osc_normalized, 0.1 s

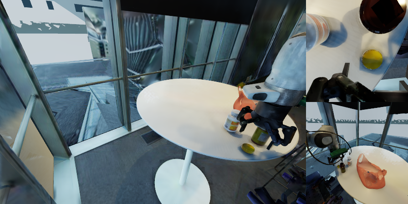R 384 67 58, 0 -4 -100, -100 9 0, 88. Camera 303 562 392, 74 -47 -49, -53 -85 2

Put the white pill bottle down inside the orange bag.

[0.060, -0.037, 0.076, 0.008, 0.002, 0.000, -1.00]
